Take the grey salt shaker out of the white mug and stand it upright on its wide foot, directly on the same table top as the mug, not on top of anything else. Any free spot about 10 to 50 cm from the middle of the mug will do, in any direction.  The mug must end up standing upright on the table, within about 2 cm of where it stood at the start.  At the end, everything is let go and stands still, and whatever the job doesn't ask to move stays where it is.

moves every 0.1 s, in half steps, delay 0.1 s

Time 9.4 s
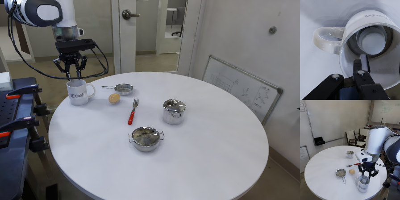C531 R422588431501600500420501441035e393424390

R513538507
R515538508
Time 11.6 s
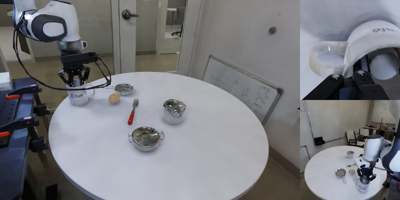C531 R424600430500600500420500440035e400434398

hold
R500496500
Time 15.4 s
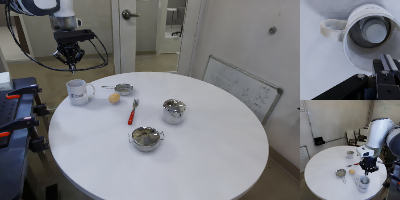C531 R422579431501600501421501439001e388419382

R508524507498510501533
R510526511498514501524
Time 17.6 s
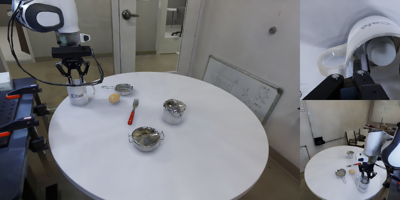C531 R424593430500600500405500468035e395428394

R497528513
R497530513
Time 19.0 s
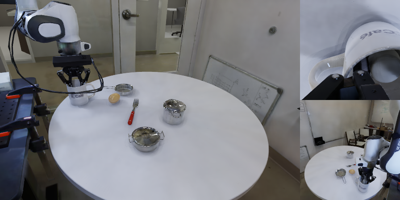C531 R424601430500600499405500468035e399434400

R501508506
R501506502
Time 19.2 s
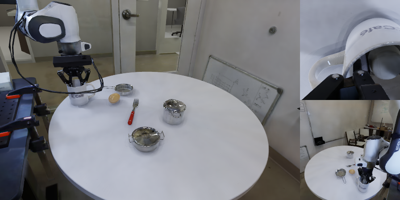C531 R424601431500600500405500469035e399435400

R500506500
R499506498
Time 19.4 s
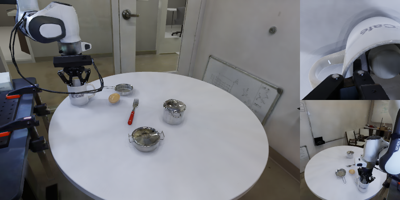C531 R424601431500600500405500470035e400435400

R501506497
R501506497500500500464
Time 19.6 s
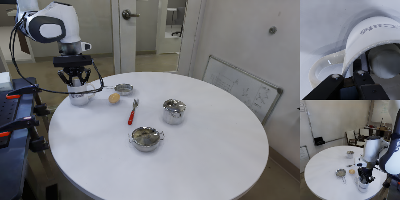C531 R424601431500600500405500470035e400435400

R501504497500500500464
R501504497500500500467
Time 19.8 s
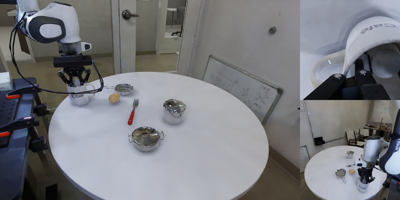C531 R424601431500600500405500470032e400435400

R501504497500500500468
R501504497500500500468
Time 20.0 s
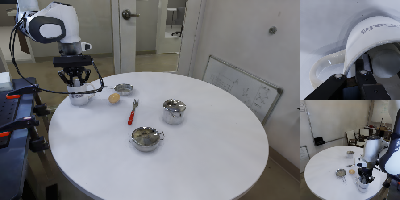C531 R424601431500600500405500470031e400435400

R501504497
R501504497
R499504498
R499504498
R499504498
R501504497
R501504497
R501504497
R501504497
R501504497
R501504497
R501504497
R498500496
R497494495
R494486496
R492476497
R490460498
R487444497
R486420498
R482402496
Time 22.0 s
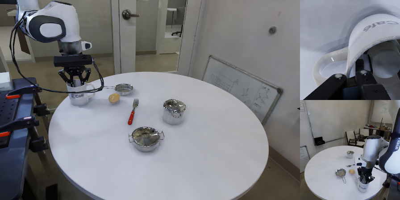C531 R424600432501600501404501470031e399434399

R479388490
R479380486
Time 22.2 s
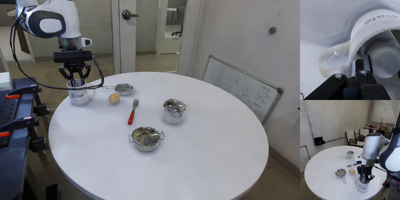C531 R425596433501600501404501470031e397431397

R481378485
R480382483
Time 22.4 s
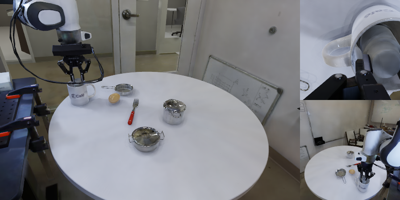C531 R425589434501600501404501471031e393426393

R479396484
R479408486
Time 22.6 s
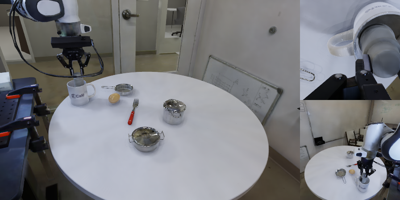C531 R425582434501600501404501471031e389422388

R478434482
R479454479
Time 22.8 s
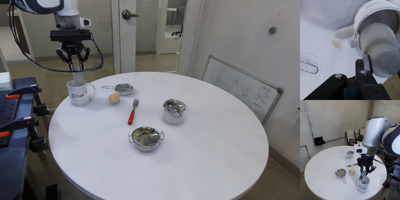C531 R425577435501600502404501471031e386419384

R479470479
R479478479
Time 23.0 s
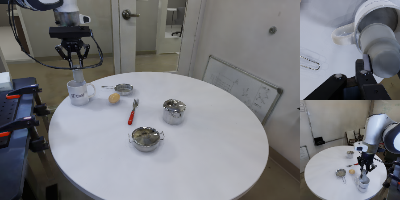C531 R425575435501600502404501471031e385418382

R479480481
R479478481
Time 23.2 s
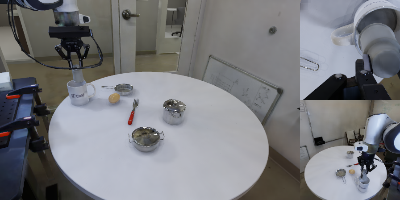C531 R425575434501600501404501471031e385418381

R482478487
R489480492
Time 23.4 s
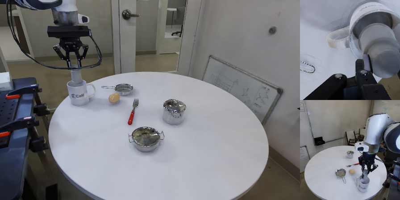C531 R424575433500600500404500470031e384417380

R495484498
R500492500
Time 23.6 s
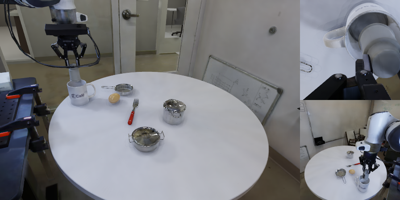C531 R423574432500600500405500470031e383416379

hold
R503504501
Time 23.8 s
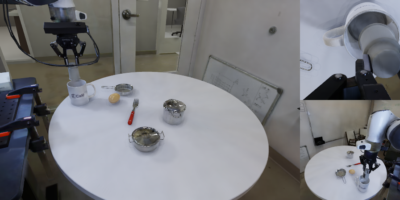C531 R422572432500600500405500470031e382416377

R503506501
R503506501
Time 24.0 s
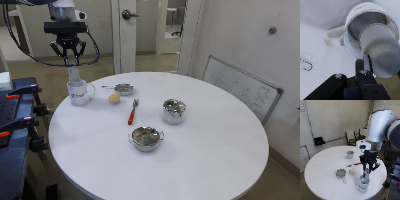C531 R422572432500600500405500470031e382415377

R504506503
R503506501
R504506503
R504506503
R504506503
R504504503
R504504504
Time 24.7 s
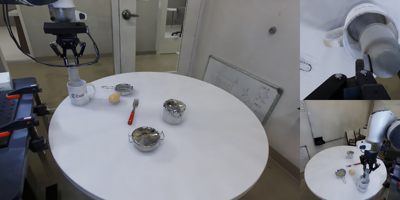C531 R422572432500600500405500470031e382416377

R504502504
R505500506
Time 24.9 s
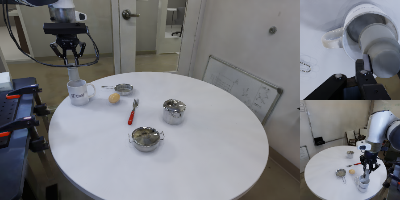C531 R422573432500600500405500470031e382416378

R504500504
R502500504
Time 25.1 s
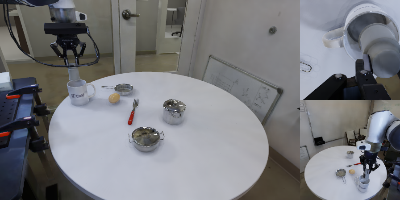C531 R422573432500600500405500470031e382416378

hold
hold
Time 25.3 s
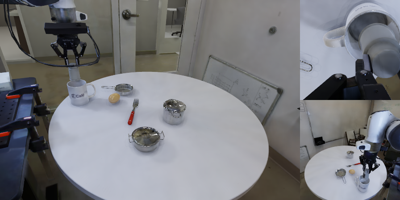C531 R423573432500600500405500470031e383416378

hold
R504500516
R508500530
R514500558
R515502580
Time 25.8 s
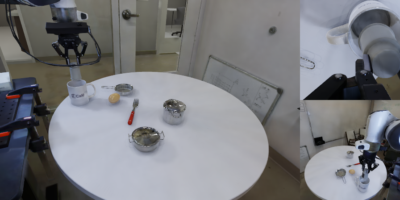C531 R423572433500600500405501470031e383416378

R511504575
R511506580
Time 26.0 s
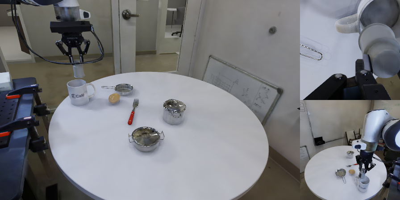C531 R425572438502600502405502470031e383417380

R511508584496502504490
R513506588496502504490
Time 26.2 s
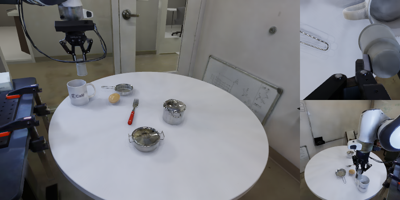C531 R427572446502600502405502469031e384419384

R514512594496502504490
R513518597496502504490
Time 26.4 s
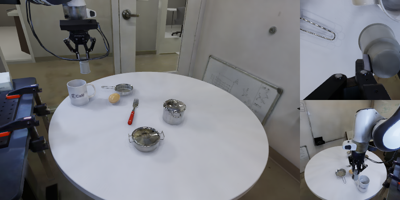C531 R429572452502600502405502469031e385421387

R510522582496502504490
R505546569496502504490
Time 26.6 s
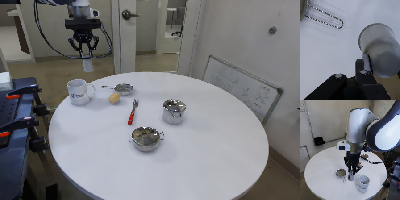C531 R430572459502600502405503469031e387423391

R503568555496502504490
R497564539496502504490
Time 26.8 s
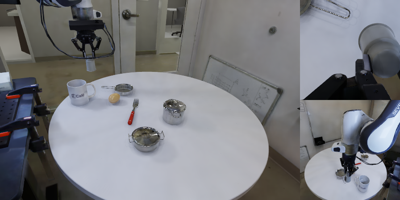C531 R432575464502600502405503469031e388426395

R495576525497502504490
R494584519
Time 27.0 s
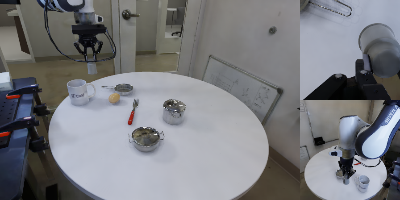C531 R432580466502600500405501469031e390430399

R494586514
R495566512
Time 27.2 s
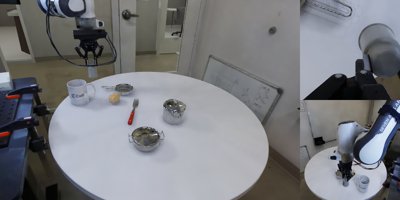C531 R432585466502600499405501469031e391433403

R496558511
R496550511
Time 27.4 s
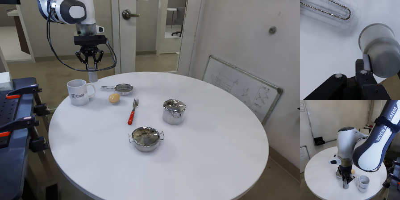C531 R431591466502600499405501469031e392437406

R496544511
R497540508
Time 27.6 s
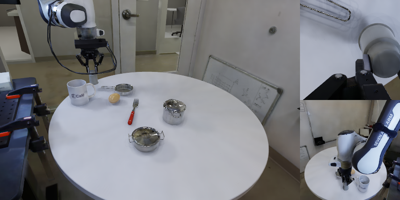C531 R432595466502600499405501469031e393439408

R497536508
R497530508
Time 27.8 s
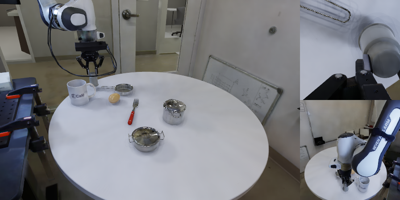C531 R431597467502600499405501469031e394441410

R496526506
R496524506
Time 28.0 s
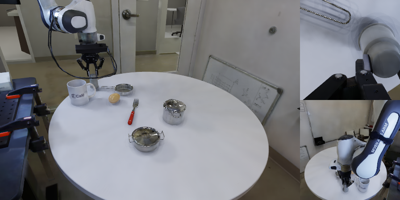C531 R432599467502600499405501469031e394442410

R496522506
R496522506
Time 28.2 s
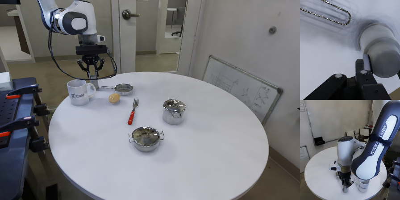C531 R432601467502600499405501469031e395444411

R496516506
R496510506
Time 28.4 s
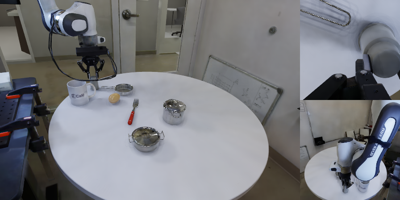C531 R432602467502600499405501469031e395445412

R494508505
R494508505
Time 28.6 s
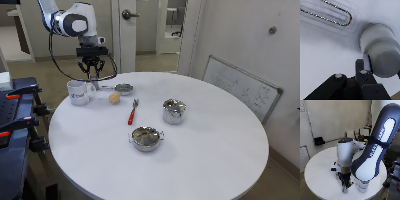C531 R432603467502600499405501469031e396445412

R495508503
R496508502
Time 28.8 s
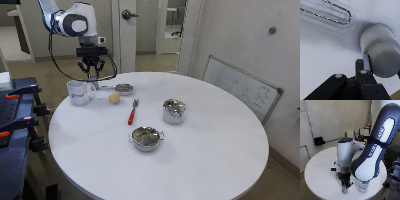C531 R432603467501600500405501470031e396445412

R496506500
R496506500
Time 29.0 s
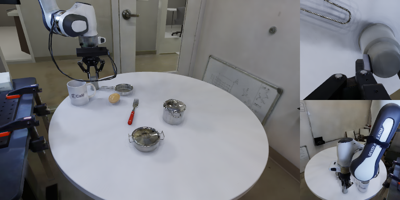C531 R432603467501600500405501470031e396445412

R496506500
R496504500498500501540
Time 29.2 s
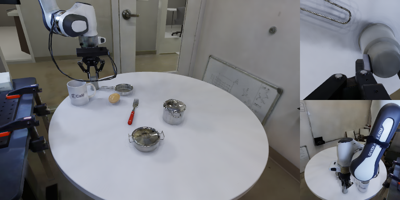C531 R432603467501600500405501470031e396445412

R496500500498500501540
R496496500498500501540
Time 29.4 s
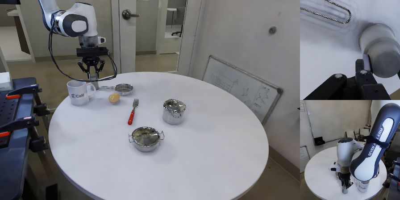C531 R431603467501600500405501470035e396445412

R498488501500500500540
R502460499500500500539
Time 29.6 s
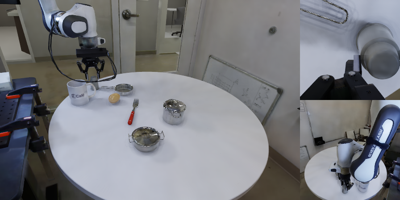C531 R431604467500600500405500470049e396446412

R502434499500500500529
R503400496500500500520
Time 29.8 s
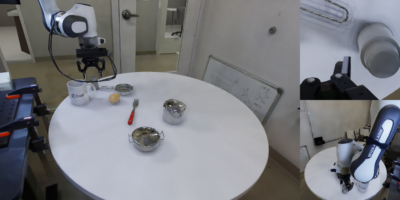C531 R431604468500600500405500470067e396446412

R500370491498500501511
R495356482
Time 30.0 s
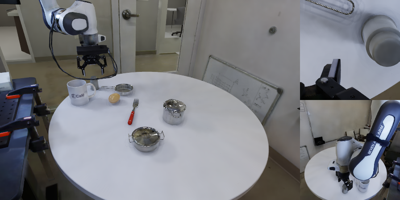C531 R432599470501600502405501470086e395443411

R491352473
R487386466
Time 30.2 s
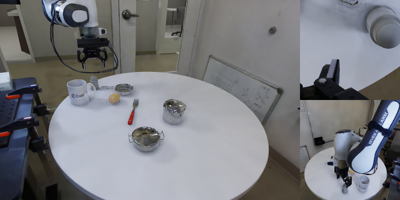C531 R433591472500600503405501470087e394438407

R486424462494500501500
R485456461493500499500
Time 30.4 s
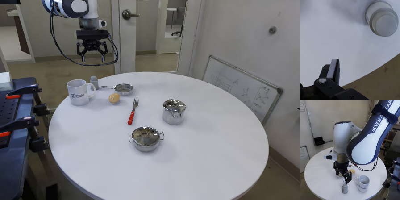C531 R433583472500600503405501470087e392434403

R486474462493500499500
R487480466493500499500
